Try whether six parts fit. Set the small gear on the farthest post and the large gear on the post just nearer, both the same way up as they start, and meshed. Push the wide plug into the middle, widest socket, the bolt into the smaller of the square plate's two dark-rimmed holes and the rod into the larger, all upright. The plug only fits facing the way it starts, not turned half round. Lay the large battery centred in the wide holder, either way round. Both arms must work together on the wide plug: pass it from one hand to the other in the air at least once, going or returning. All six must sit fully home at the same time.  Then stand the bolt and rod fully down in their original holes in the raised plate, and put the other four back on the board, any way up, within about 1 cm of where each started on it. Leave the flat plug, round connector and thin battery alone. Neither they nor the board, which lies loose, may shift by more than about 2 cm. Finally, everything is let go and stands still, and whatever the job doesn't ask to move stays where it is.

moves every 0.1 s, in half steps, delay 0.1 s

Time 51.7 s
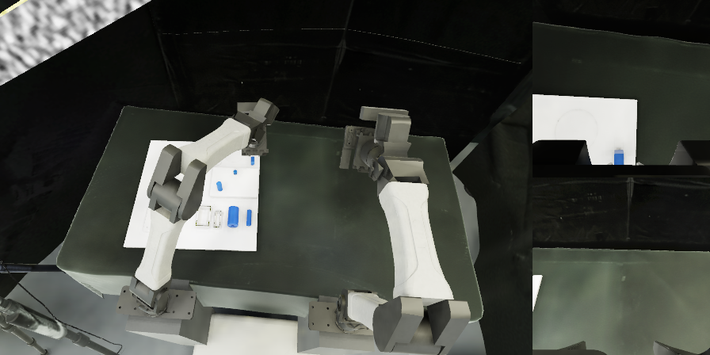C559 R562667366505565576600501493074 L494711399499585553600498504026

L490558497490500503500
L490558495490500503500
L489558493488500505500
L489552493490500505500
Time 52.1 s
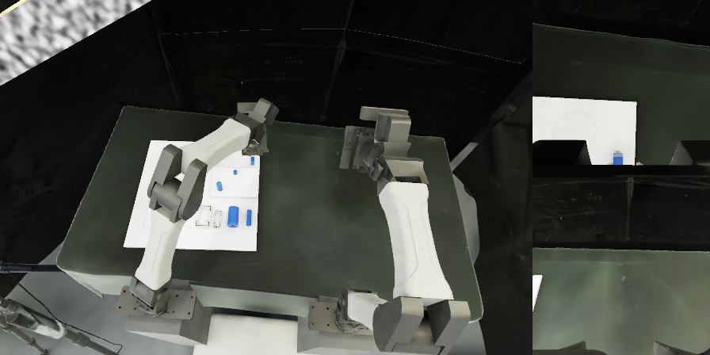C559 R562667366505565576600501493074 L494713400499585553600498504026

L493536492492500503500
L500512496
L504494504
L504490506
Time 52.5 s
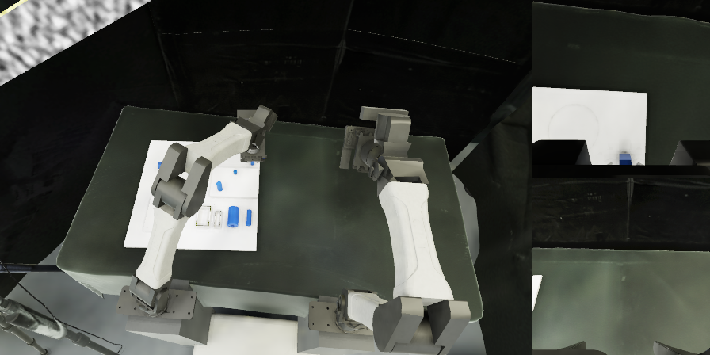C559 R562667366505565576600501493074 L492720398497588548600501505026

L502490504
L502490504
L502490504
L502490504
L502490504
L502490504
L502490504
L502492504
L500494502
L500496500
